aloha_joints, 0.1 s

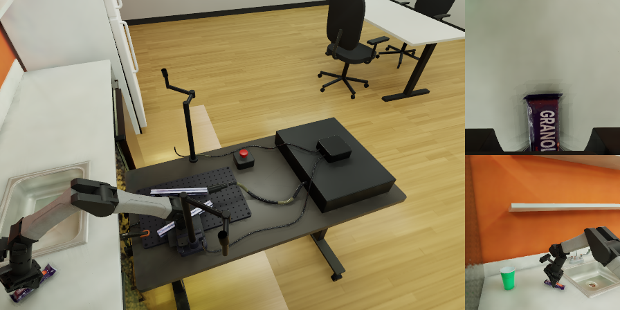R joints 6 141 116 -40 -13 -27, 536 74 125, 39 27 -88, 58 -81 1, 32. Camera -8 646 1117, -21 -69 -70, -96 29 0
[0.100, 2.466, 2.028, -0.697, -0.231, -0.469, 0.44]

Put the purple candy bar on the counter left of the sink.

[0.103, 2.460, 2.036, -0.715, -0.261, -0.471, 0.39]
